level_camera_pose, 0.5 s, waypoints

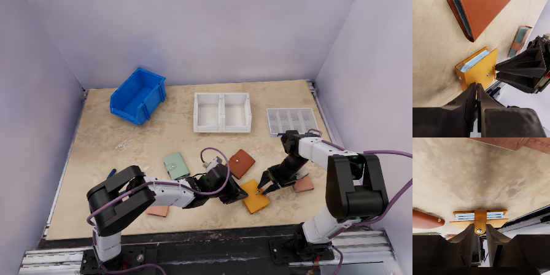R 203 826 303, -32 93 -20, 44 -4 -90, 19. L 127 830 286, 67 66 33, 59 -75 30, 0. Camera 864, -1 84 54, 100 1 0
R551707326468593480544496410019 L532707322567566533559425530000

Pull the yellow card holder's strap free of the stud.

R552704327468593481545497411000 L531709321565568533561427530000
